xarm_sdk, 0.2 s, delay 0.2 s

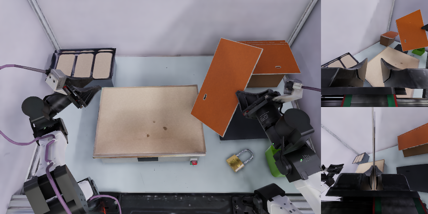R 269 -188 339, 96 30 0, 24 -78 -58, 5. L 317 289 312, 71 -69 14, -70 -71 0, 42. Camera -169 34 937, 54 3 -84, 4 -100 -2
right.set_servo_cartesian([269.3, -188.3, 338.7, -89.8, -54.9, -73.0])
right.set_gripper_position(52)
left.set_servo_cartesian([316.5, 289.1, 312.2, -1.2, -81.8, 136.7])
left.set_gripper_position(413)

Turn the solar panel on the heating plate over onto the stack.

right.set_servo_cartesian([277.7, -235.9, 300.8, -94.1, -37.8, -86.1])
right.set_gripper_position(0)
left.set_servo_cartesian([316.5, 289.1, 312.2, -2.0, -81.8, 137.4])
left.set_gripper_position(402)
